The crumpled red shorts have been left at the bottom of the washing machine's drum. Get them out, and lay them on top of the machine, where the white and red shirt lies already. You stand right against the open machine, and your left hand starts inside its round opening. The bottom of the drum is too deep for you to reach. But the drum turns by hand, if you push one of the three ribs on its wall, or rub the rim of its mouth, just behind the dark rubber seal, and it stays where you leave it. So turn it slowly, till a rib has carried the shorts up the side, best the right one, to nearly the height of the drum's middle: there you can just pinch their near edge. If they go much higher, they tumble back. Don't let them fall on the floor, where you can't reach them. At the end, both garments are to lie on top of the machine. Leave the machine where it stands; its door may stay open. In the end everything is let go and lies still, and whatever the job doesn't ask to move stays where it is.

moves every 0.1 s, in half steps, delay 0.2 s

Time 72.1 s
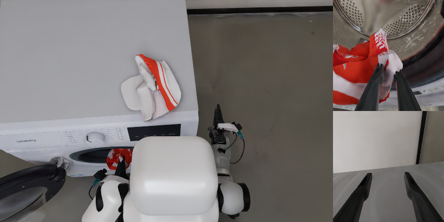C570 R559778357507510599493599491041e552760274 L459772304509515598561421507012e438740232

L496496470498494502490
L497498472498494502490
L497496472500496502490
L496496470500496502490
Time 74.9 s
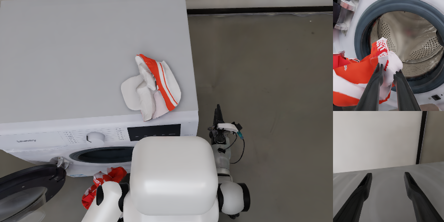C570 R559778357507510599493599491041e552760274 L442761271459509591570439537011e441718219

L434452502515476527490
L436446501517478527490
L440442497517480527490e525486487
L440436493518482529490e533484482
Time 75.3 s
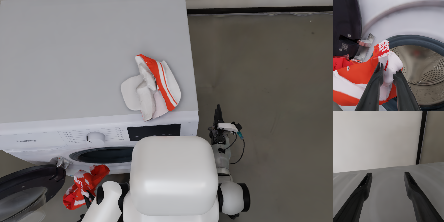C570 R559778357507510599493599491041e552760274 L428750271444489582574449544011e442715218

L437428489520482529490
L437420491520486531490
L437412489520488533490
L442404495518492533490e518502495
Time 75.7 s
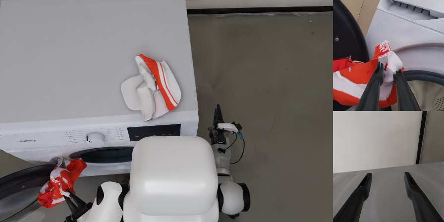C570 R559778357507510599493599491041e552760274 L415735270440466572579459546011e447713216

L446400501516494533490
L454394502516496535490
L458394504514500533491e488506505
L466392504512500531491e490508505
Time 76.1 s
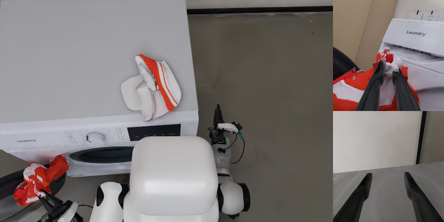C570 R559778357507510599493599491041e552760274 L404714269448443563585473546010e449713215

L474388501512500531491
L484386507508504530491
L493388510503504526491e478496509
L501388512503504524491e476502509
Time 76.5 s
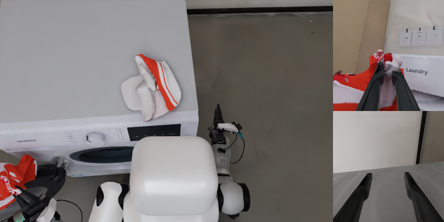C570 R559778357507510599493599491041e552760274 L398691270463428559589490544010e445711216

L505384510505506526491
L511386513503508524491
L515388513501506522491e463484522
L523388513501506522491e459492526
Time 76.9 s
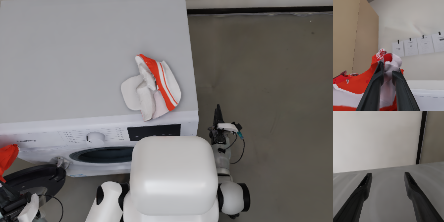C570 R559778357507510599493599491041e552760274 L399667273478422558591504540010e439708219

L528388508503508522491
L534392508501510522491
L539394510501510520491
L522438505503506512491
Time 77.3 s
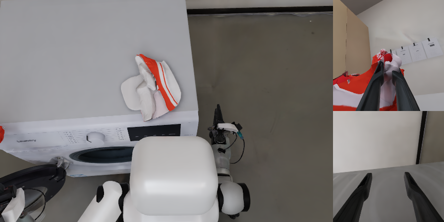C570 R559778357507510599493599491041e552760274 L405644275494420559591519535010e431705225

L506482500
L498500500
hold
hold
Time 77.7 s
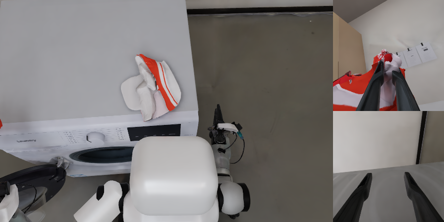C570 R559778357507510599493599491041e552760274 L407636276500419558591524533010e427703230

hold
hold
hold
hold
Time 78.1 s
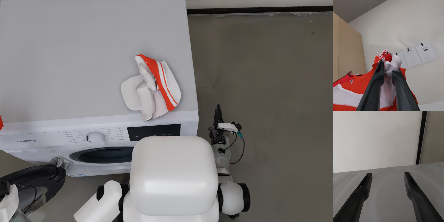C570 R559778357507510599493599491041e552760274 L407636276500419558591524533010e427703230

hold
hold
hold
hold
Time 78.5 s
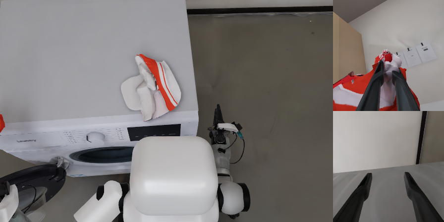C570 R559778357507510599493599491041e552760274 L407636276500419558591524533010e427703230

hold
hold
hold
hold
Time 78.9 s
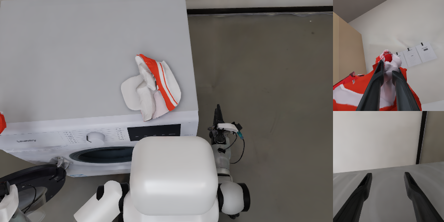C570 R559778357507510599493599491041e552760274 L407636276500419558591524533010e427703230

hold
hold
hold
hold
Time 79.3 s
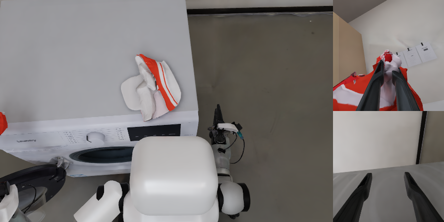C570 R559778357507510599493599491041e552760274 L407636276500419558591524533010e427703230

hold
hold
hold
hold
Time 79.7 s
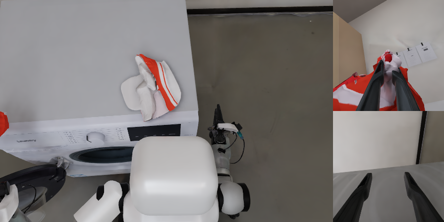C570 R559778357507510599493599491041e552760274 L407636276500419558591524533010e427703230

hold
hold
hold
hold
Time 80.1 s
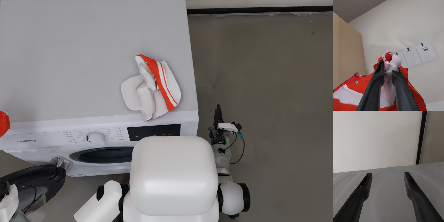C570 R559778357507510599493599491041e552760274 L407636276500419558591524533010e427703230

hold
hold
hold
L494502502500500496491e498502502
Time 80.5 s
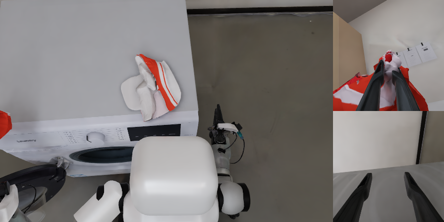C570 R559778357507510599493599491041e552760274 L407636276500419558591524533010e426703230

L481510513497502490491e491508511
L466520530495508480491e479516523
L455528549493512472491e470522538
L454534569488516467491e463524550
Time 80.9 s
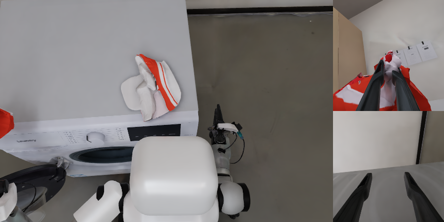C570 R559778357507510599493599491041e552760274 L403638279495421561593518531010e424705233

L463536588484522465491e461522564
L484530605480528467491e464514576
L510522620474532471491e470502584
L539512626469534480491e477488589
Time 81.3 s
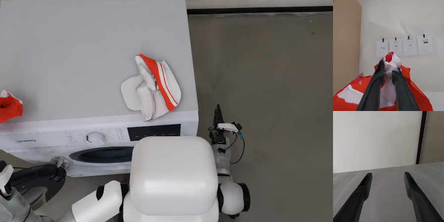C570 R559778357507510599493599491041e552760274 L395646298486433572599496516010e417708245

L567502621463534488491e487474589
L590488605462534496491e498460582
L607478586462530502491e508448574
L616476566464524510491e517442561
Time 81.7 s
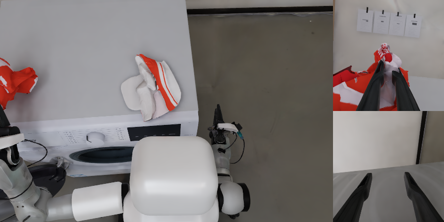C570 R559778357507510599493599491041e552760274 L407648323499457590599487495010e414703262

L613476544467518516491e523438547
L601474525471512518491e528438533
L589474507477506517491e529442520
L572480498481502515491e527452511
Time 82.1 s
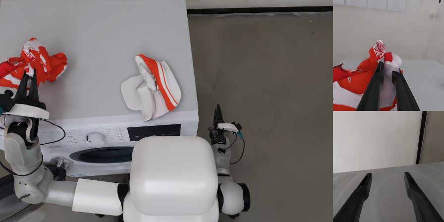C570 R559778357507510599493599491041e552760274 L429644335514483598598493484010e418693273

L552486495487500511491e520464505
L530490494494500506491e512480501
L510494497e504492500
hold
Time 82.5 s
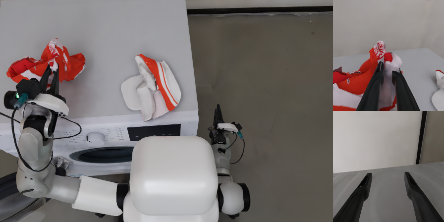C570 R559778357507510599493599491041e552760274 L440641335516495599599499484010e422685275

hold
hold
hold
hold
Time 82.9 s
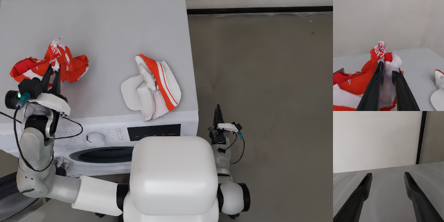C570 R559778357507510599493599491041e552760274 L440641335516495599599499484010e422684275

hold
hold
hold
hold
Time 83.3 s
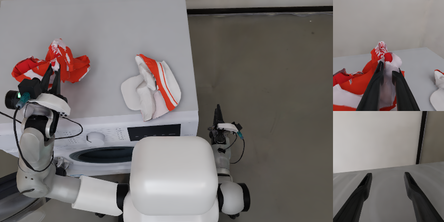C570 R559778357507510599493599491041e552760274 L440641334516495599599499484010e422684275

hold
hold
hold
hold
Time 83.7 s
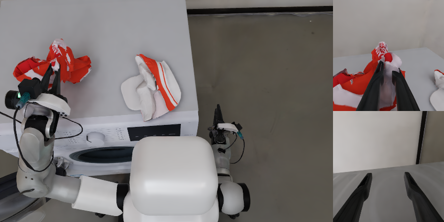C570 R559778357507510599493599491041e552760274 L440641334516495599599499484010e422684275

hold
hold
hold
hold
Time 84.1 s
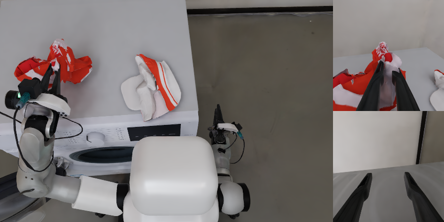C570 R559778357507510599493599491041e552760274 L440641334516495599599499484010e422684275

hold
hold
hold
hold
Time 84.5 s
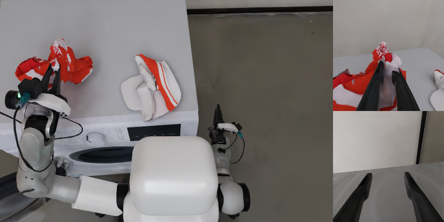C570 R559778357507510599493599491041e552760274 L440641334516495599599499484010e422684275

hold
hold
hold
hold
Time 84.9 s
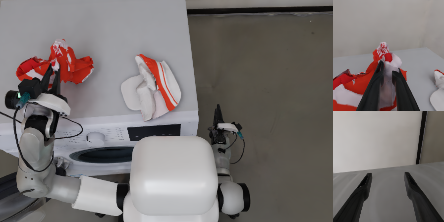C570 R559778357507510599493599491041e552760274 L440641334516495599599499484010e422684275

hold
hold
hold
hold
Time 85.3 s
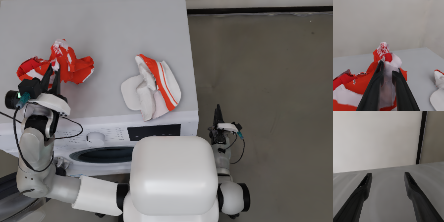C570 R559778357507510599493599491041e552760274 L440641334516495599599499484010e422684275

hold
hold
hold
L502504502e500500500
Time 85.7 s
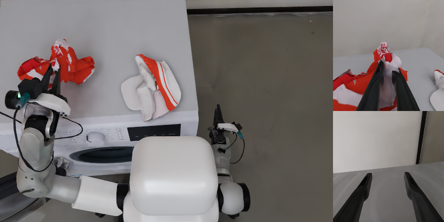C570 R559778357507510599493599491041e552760274 L440641334516495599599499484010e422684275

L509512510496502502492e500498498
L511522517492502504492e502498498
L515532525492504506492e502496496
L518542531490506507492e500498496
L516548531488504507492e500496494
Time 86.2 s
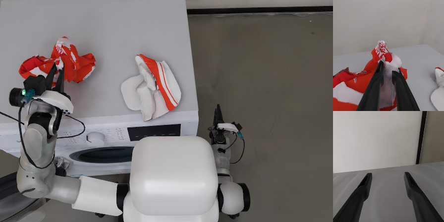C570 R559778357507510599493599491041e552760274 L443645338518499598598501482010e422684274

L512556531486504505492e500498494
L506560530484504501491e500498494
L499558526484502499491e500498494
L497552520486500499491e500500494
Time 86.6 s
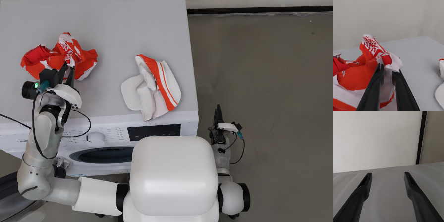C570 R559778357507510599493599491041e552760274 L445655344522507597598502478010e422683273

L495548516488500499491e498500496
L495540512488500499491e498502498
L493530510488498499491e498502500
L490526509490496499491
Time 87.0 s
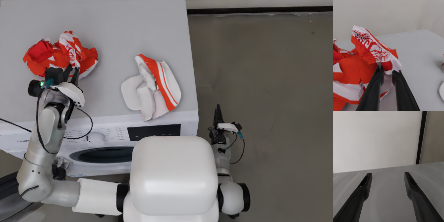C570 R559778357507510599493599491041e552760274 L446660346524509597597500476010e422683272

L490526509490496501491
L490524509490496501491
L490524509490496499491
L490524509490496499491
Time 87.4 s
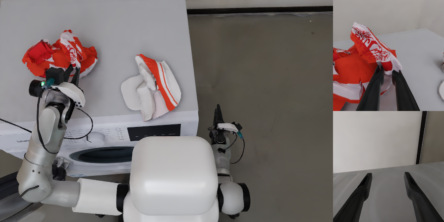C570 R559778357507510599493599491041e552760274 L446660347524509597597500476010e423683272

L490524509490496499491
L490524509490496499491
L490524509490496499491
L490498505490496501491
L490472501490496501491
L494478500494498500532
L500492500500500500532
